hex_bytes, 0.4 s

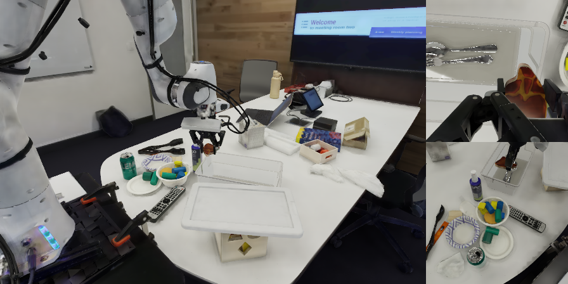R -22 442 815, 4 99 9, -96 2 26, 49. Camera 635, 0 44 90, 100 1 0

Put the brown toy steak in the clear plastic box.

7905FF91280F7FB8ADE6C
